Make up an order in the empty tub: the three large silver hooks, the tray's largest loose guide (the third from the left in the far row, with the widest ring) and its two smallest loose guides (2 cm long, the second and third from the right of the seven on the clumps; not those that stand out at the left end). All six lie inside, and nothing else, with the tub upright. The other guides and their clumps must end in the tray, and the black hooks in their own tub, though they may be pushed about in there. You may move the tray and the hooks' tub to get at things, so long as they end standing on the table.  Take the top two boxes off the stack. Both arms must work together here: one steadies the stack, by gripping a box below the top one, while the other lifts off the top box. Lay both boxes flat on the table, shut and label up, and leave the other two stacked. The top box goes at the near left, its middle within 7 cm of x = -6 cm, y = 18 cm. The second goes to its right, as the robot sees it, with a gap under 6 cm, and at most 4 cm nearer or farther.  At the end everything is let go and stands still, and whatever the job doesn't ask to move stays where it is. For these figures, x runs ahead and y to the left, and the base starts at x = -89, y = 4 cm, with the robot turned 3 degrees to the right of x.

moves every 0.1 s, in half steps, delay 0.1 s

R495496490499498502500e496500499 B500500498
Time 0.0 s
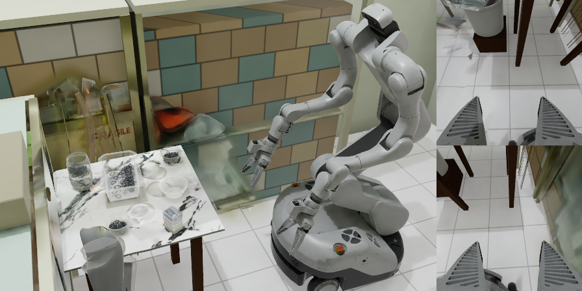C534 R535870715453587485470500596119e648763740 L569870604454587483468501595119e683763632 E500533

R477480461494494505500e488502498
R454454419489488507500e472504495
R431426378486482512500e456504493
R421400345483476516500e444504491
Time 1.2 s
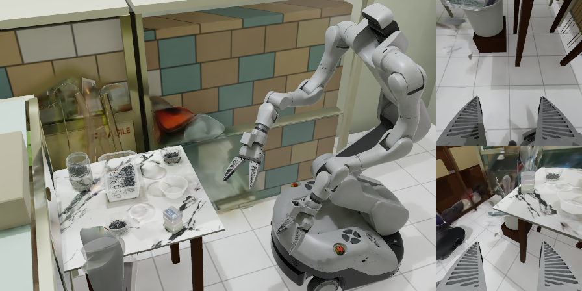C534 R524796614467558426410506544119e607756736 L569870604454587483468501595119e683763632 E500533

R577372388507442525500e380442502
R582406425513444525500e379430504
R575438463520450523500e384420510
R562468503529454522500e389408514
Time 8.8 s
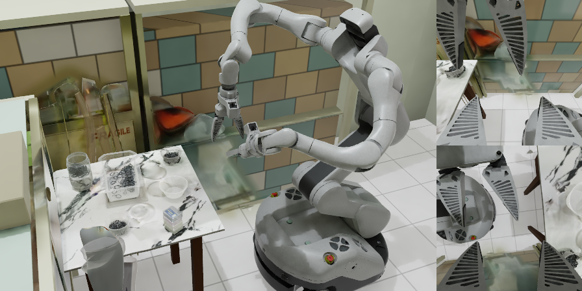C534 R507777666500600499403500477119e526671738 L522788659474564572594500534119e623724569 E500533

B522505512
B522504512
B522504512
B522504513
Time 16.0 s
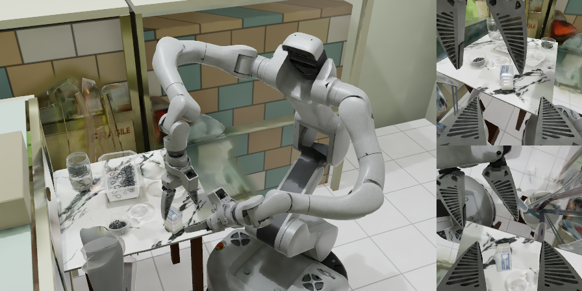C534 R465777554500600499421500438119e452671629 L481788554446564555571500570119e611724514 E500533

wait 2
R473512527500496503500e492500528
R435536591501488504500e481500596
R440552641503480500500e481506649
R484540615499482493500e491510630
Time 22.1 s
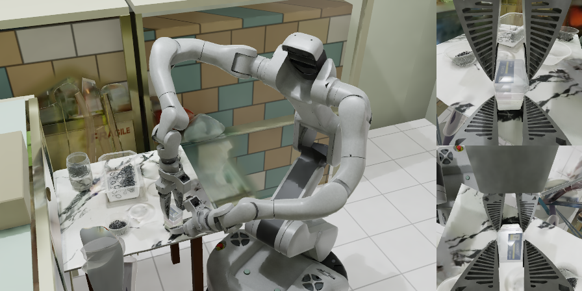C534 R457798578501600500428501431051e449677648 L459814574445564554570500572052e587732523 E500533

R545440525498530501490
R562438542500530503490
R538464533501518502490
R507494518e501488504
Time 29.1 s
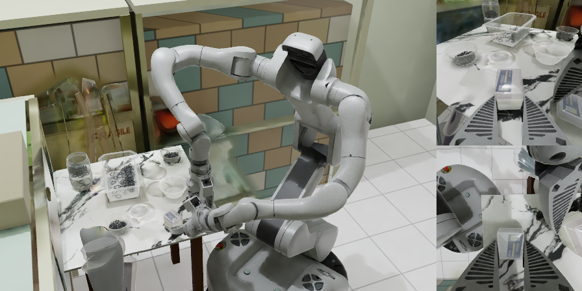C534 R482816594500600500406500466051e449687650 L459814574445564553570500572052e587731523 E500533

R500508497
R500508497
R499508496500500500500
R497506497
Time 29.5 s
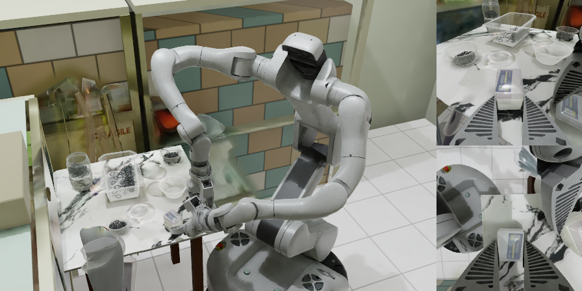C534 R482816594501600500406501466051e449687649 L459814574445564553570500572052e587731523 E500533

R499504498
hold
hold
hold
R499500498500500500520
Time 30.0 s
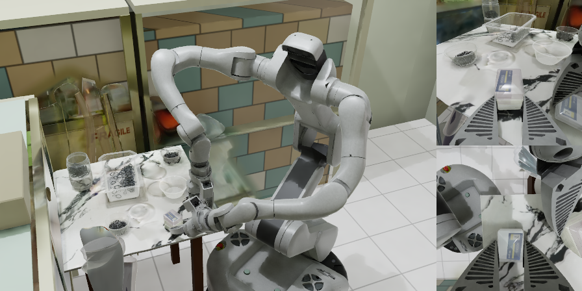C534 R482817594501600500406501466054e449687649 L459814574445564553570500572052e587731523 E500533

R499498498500500500520
R499468498500500500512
R500438500
R480414485498486501500
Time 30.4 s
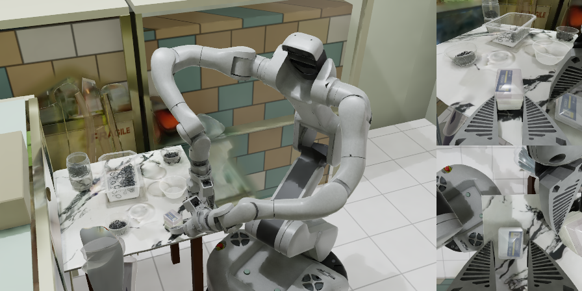C534 R482809594501600501407501464069e449683650 L459814574445564553570500572052e587731523 E500533

R457402471498474501500
R440412462498470501500
R433430460498470501500e506434495
R433438460501472502500e509426492
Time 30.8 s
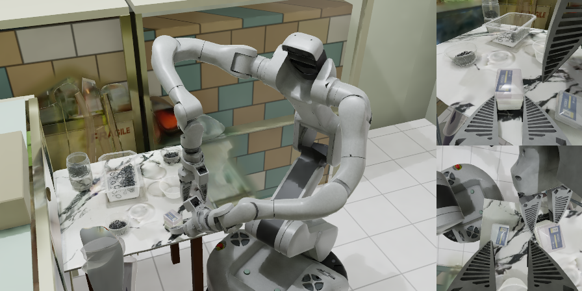C534 R471794587501600501416502445069e449673650 L459814574445564553570500572052e587731523 E500533

R431432448498470501500
R432436450498470501500
R433438454498470501500
R459462469498482501500
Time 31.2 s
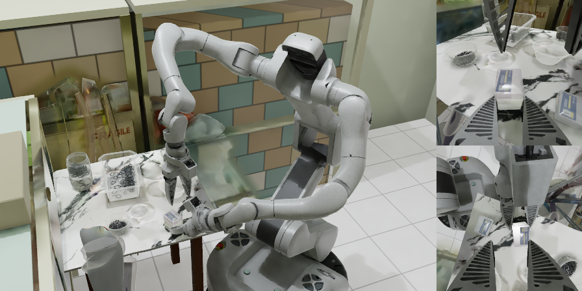C534 R459783579500600501429501430069e450664649 L459814574445564553570500572052e587731523 E500533

R485484489
hold
hold
hold
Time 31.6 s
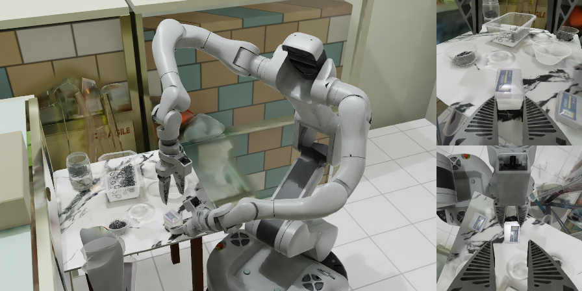C534 R457781577500600500430500428069e451663648 L459814574445564553570500572052e587731523 E500533

R500502503
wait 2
R497532500e498512491
R492600496e491538471
R494656502e488562455
R503640510502502499500e491558461
R509572511e496532483
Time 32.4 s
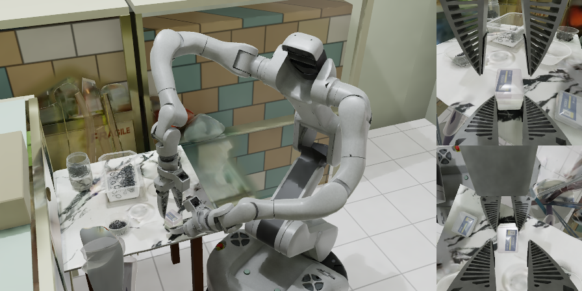C534 R455805577499600500430499429069e450669643 L459814574445564553570500572052e587731523 E500533

R507522505
R503504500
hold
hold
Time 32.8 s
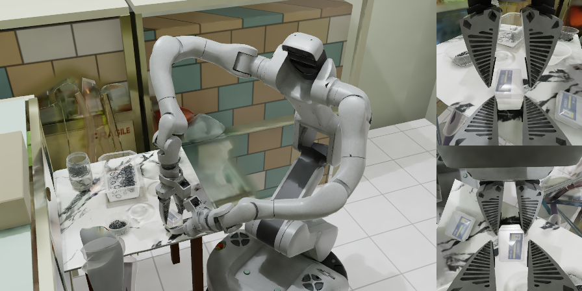C534 R455806577499600500430500429069e449672642 L459814574445564553570500572052e587731523 E500533

R502500499499500498493
R502500499499500498493
R500500500500500500486
R498500501500500500486
R498500501500500500486
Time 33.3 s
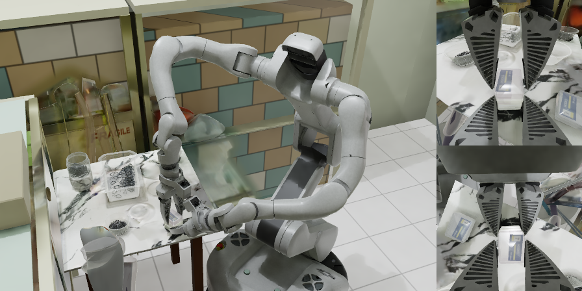C534 R456807577500600500430500429051e449672642 L459814574445564553570500572052e587731523 E500533

R498500501500500500486
R498500501500500500486
R498500501500500500493
R500500500500500500493
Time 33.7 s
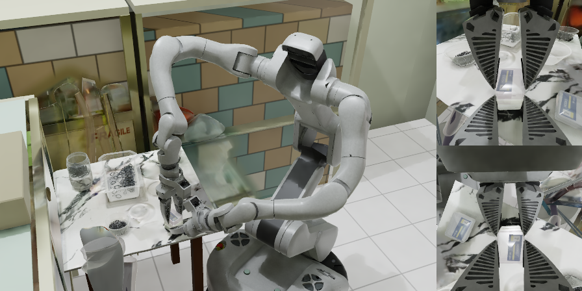C534 R456807577500600500430500429050e449672642 L459814574445564553570500572052e587731523 E500533

R500500500500500500493
hold
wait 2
R500492500
R500484500
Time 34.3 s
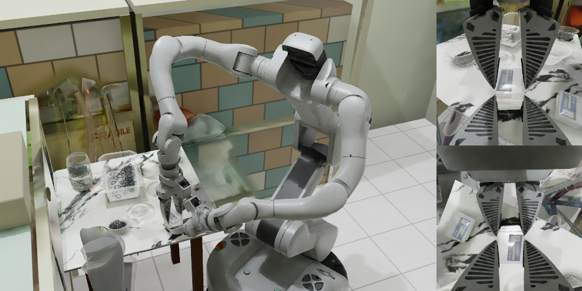C534 R455806577500600500430500429050e449671643 L459814574445564553570500572052e587731523 E500533

R507466512500510500490
R515452527500520500490
R525442542500524500490
R532438551498524501490
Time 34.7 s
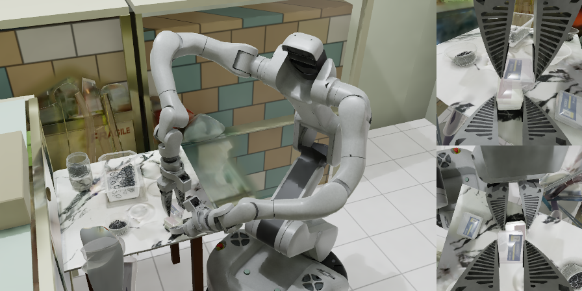C534 R459797585501600501421501439050e450668650 L459814574445564553570500572052e587731523 E500533

R536438556498526501490
R536438556498524501490
R535438557498524501490
R535438557497524503490
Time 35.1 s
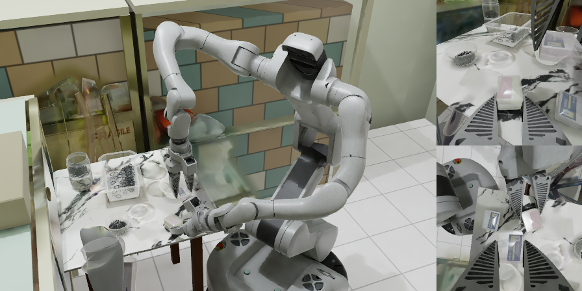C534 R468786598501600501411501455050e451666661 L459814574445564553570500572052e587732523 E500533

R517462530497514503490e513480541
R501484504e507476512
R494490490
R499496496
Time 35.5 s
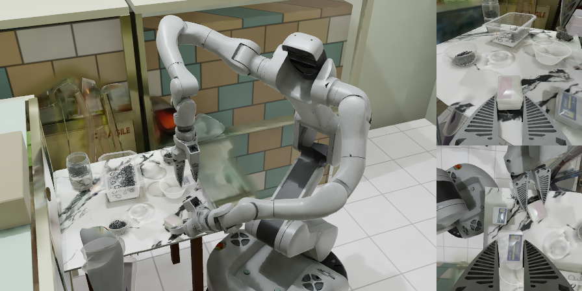C534 R469783600500600500409500458050e453665666 L459814574445564554570500572052e587732523 E500533

hold
hold
R501520502e498510501
R507572512499502498490e495536504
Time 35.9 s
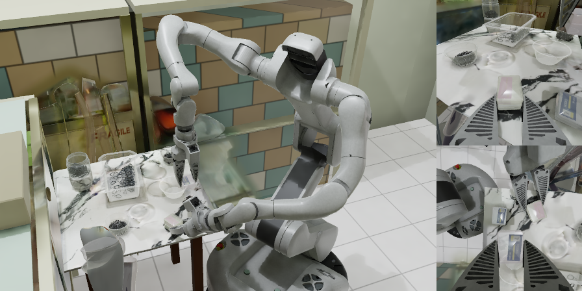C534 R468783600499600500409499458050e453667667 L459814574445564554570500572052e587732523 E500533

R521628535500508497490e492564509
R537654557500512497490e496578514
R546642571503514497490e500574518
R539594556503510497490e502552514
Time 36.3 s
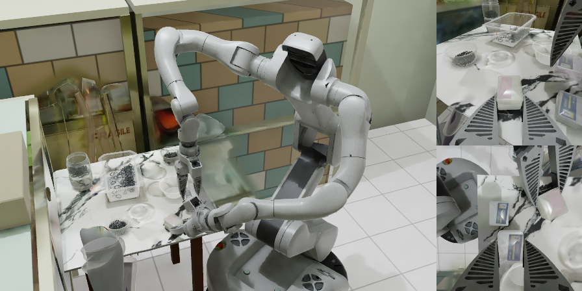C534 R472809608498600498407498464050e452676668 L459814574445564554570500572052e587732523 E500533

R525544534503504497490e501524507
R510514512
R504502502
hold
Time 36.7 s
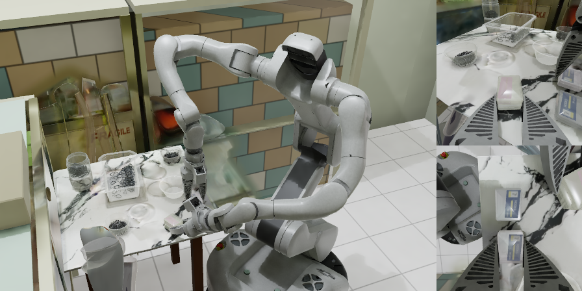C534 R475815612499600500406499466050e452681669 L459814574445564554570500572052e587732523 E500533

hold
hold
hold
R501506502
R500510500
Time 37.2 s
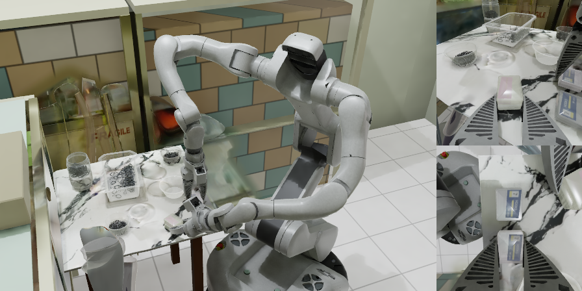C534 R476815612500600500406500466050e452681669 L459814574445564554570500572052e587732523 E500533

R499510498
R496508498
R495502497500500500521
R493500495500500500521
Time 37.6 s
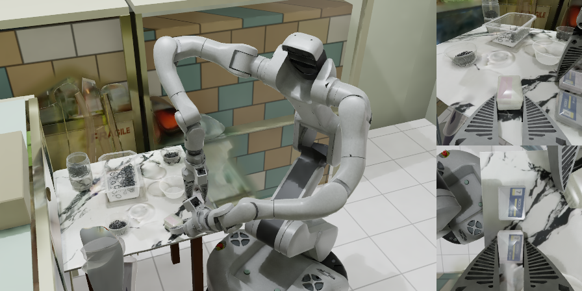C534 R476817613500600501406500466054e452682669 L459814574445564554570500572052e587732523 E500533

R493468495498500501516e507496518
R495438494e510486528
R464426473497488500486
R430428454498478501493
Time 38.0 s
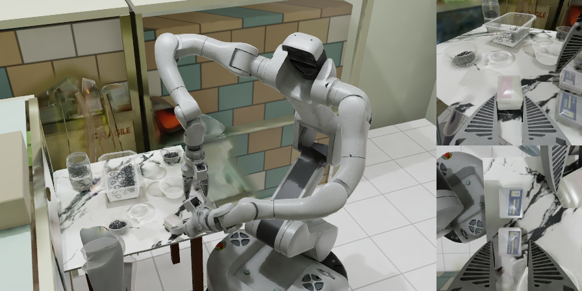C534 R474808611501600500407501462062e453678671 L459814574445564554570500572052e587732523 E500533

R412428451500476503486
R409428451500474503486
R411428449498476501486
R411426447498476501486
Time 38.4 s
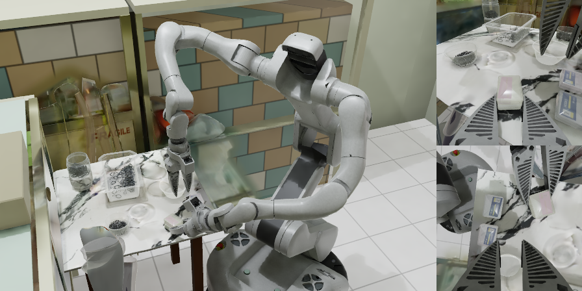C534 R458795602501600500416501446041e453668669 L459814574445564554570500572052e587732523 E500533

R411426447498474504486
R411428449498474504486e504470486
R446456470498484501490e501492494
R483484486498496501495
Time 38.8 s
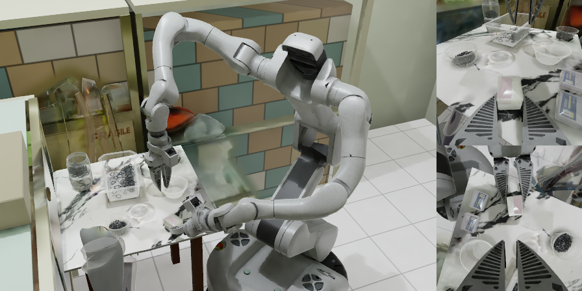C534 R443783593500600500426500433017e454660666 L459814574445564554570500572052e587732523 E500533

R497496497
R496496498
R496496498
R496496498
R499498498
hold
L502500499500500500529
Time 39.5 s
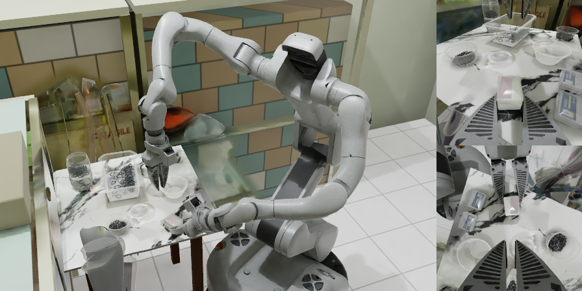C534 R443782593500600500426500433017e454660666 L459814574445564553570500572056e587731522 E500533

L502498499500500500529
L518480485500500500519
L534462469
L549446449
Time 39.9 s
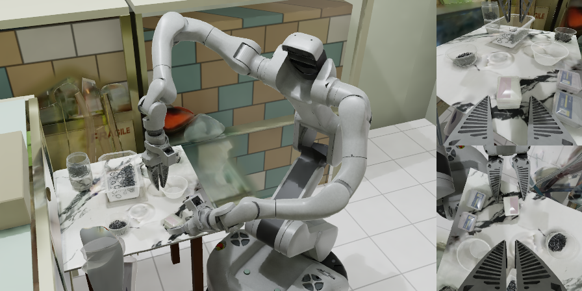C534 R443782593500600500426500433017e454660666 L463809571445564554570500572079e593729519 E500533

L558436438
L563432432
L566432432
L539462457
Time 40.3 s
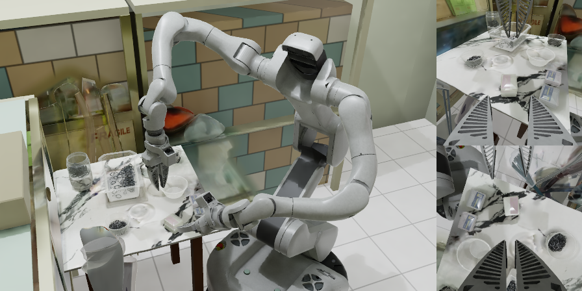C534 R443782593500600500426500433017e454660666 L473796560445563554570500572079e602725514 E500533

L516490482
L504500499
hold
hold
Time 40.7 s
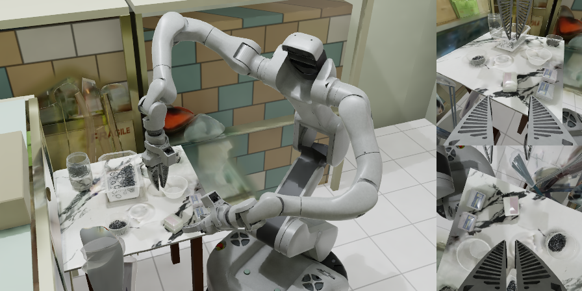C534 R443782593499600500426499433017e453660665 L475795558445564553570500572079e606722513 E500533

R495502497e500500497
R481506490e497502490
R466516481499498498500e493504480
R451526476497494497500e493508470
R436532470499490498500e489512459
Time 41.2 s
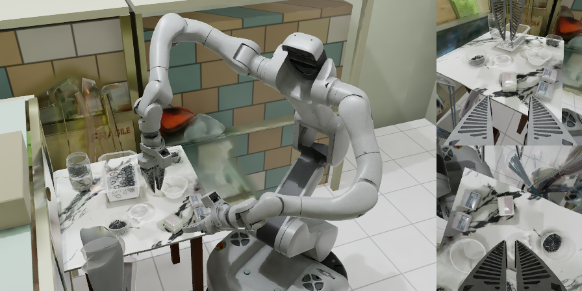C534 R437784588500600498427498432017e453661661 L475795558445564553570500572079e606722513 E500533

R428538469502488499500e488518448
R425542466502486499500e488524442
R423546468501482502500e490530441
R430546470501478502500e490536441
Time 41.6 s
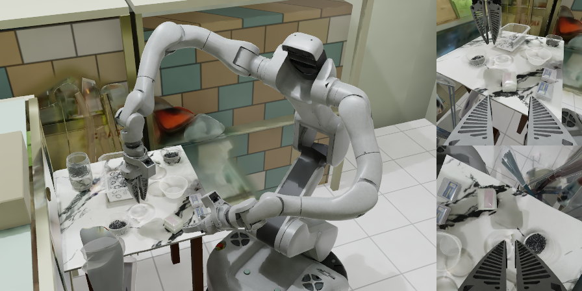C534 R421791580500600497434498425017e451665652 L475795558445564553570500572079e606722513 E500533

R440544472503476500500e493540441
R448544475503476500500e495544441
R459542479504476499500e498546447
R470538483504478499500e500546453
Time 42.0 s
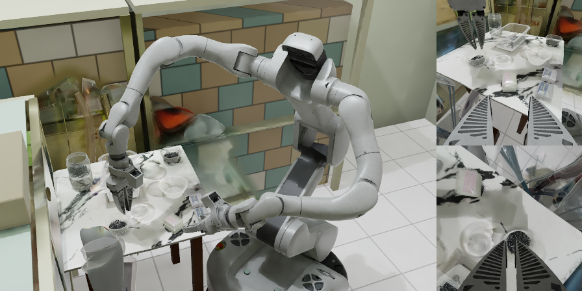C534 R410798574500600497447498415017e450672641 L475795558445564553570500572079e606722513 E500533

R480534488506480501500e500540463
R489526496506484501500e501530473
R497518500503490500500e501518486
R500510503e501508494
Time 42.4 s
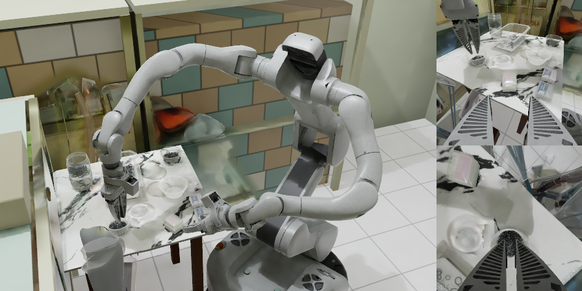C534 R407803571500600500456500410017e450678635 L475795558445564553570500572079e606722513 E500533

R498504501
R497502503
R498502504
hold
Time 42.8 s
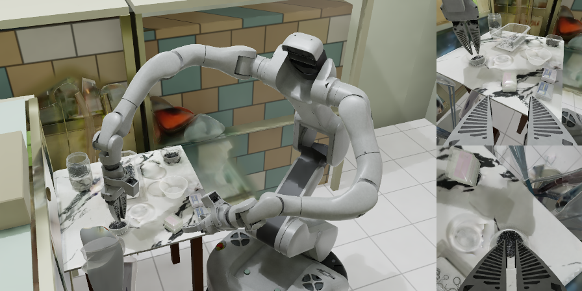C534 R407803571500600500457500410017e450680634 L475795558445564553570500572079e606722513 E500533

hold
R498502504
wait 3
R498516501500500497500e500516497
R501548502499502496500e501542492
R506558501498502494500e502548490
R507536502e502528496
